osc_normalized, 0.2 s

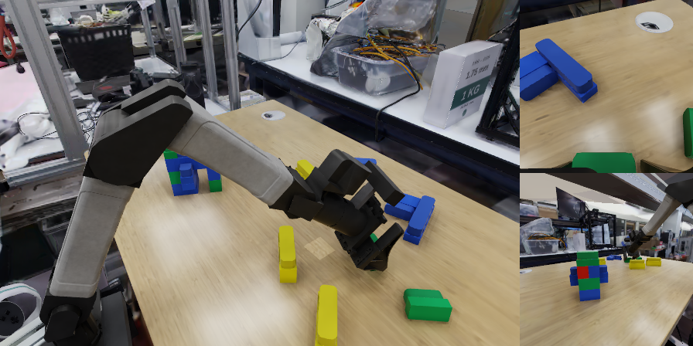R 530 -87 21, 77 -21 -61, -26 -96 0, 74. Camera 161 -406 514, 34 76 -55, 90 -43 -5

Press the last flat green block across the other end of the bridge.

[0.005, 0.004, 0.006, -0.009, -0.005, 0.009, 0.08]
